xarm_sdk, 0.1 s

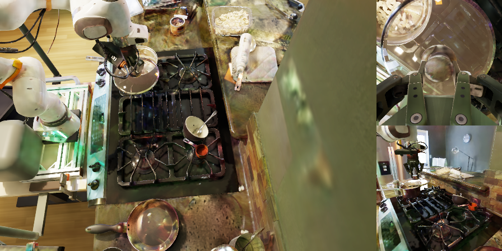R 388 74 247, 2 -2 -100, 70 -71 3, 40. Camera 568 -634 1110, 2 45 -89, 100 -8 -1
arm.set_servo_cartesian([388.1, 73.6, 246.9, 178.5, 0.2, 44.6])
arm.set_gripper_position(387)

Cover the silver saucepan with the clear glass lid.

arm.set_servo_cartesian([388.8, 161.4, 250.9, 180.1, 0.4, 42.1])
arm.set_gripper_position(5)
